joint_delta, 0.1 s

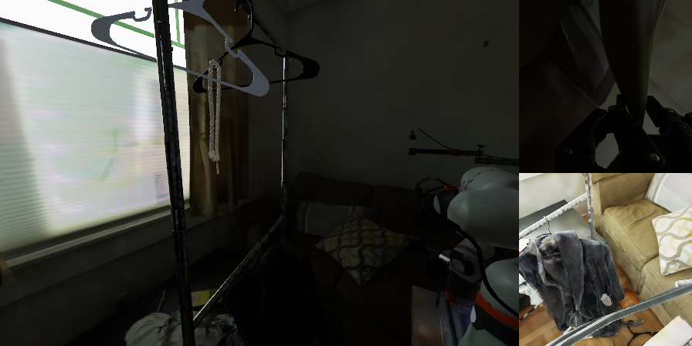R joints -83 86 -13 -68 133 98 -101, 170 -768 238, 81 -59 2, 35 51 78, 31. Camera 198 589 824, 59 -79 -19, -80 -60 0

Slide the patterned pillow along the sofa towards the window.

R499502499503497494500532
